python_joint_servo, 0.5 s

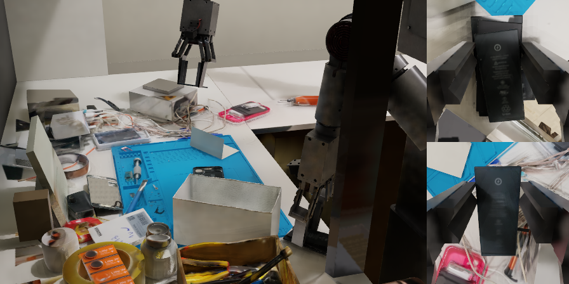R joints 21 34 -29 -85 110 58 -13, 457 -359 132, 22 26 -94, 78 -62 1, 38. L joints 42 113 -69 -83 -5 125 -1, 364 179 19, 8 -8 -99, -75 -66 -1, 40. Camera 717 917 561, -22 -88 -42, -97 24 0
right.servo_j([0.370, 0.599, -0.502, -1.480, 1.922, 1.012, -0.221])
right.gripper.move(0.038)
left.servo_j([0.738, 1.973, -1.201, -1.449, -0.088, 2.178, -0.023])
left.gripper.move(0.040)

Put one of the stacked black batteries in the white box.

right.gripper.move(0.032)
left.servo_j([0.663, 1.969, -1.097, -1.632, -0.074, 2.327, -0.267])
left.gripper.move(0.030)
